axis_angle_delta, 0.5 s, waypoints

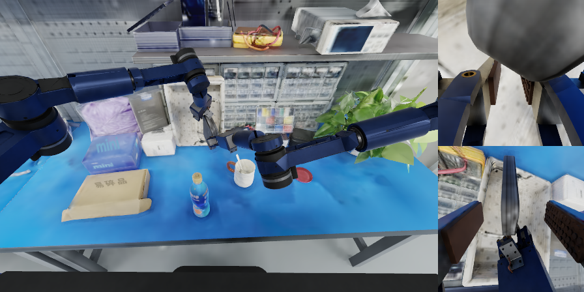R 544 1 208, 76 30 -58, -44 89 -11, 60. L 716 81 192, 68 7 -73, -61 60 -51, 20. Base. Camera 19 0 644, 73 1 -68, 1 -100 0

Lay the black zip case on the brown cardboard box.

right position: 1.3 0.6 -0.4; rotation: -0.01 -0.20 -0.98 2.2; gripper: 5.4
left rotation: 0.04 0.66 -0.75 0.1; gripper: 1.7
base: 0.0 0.0 0.0
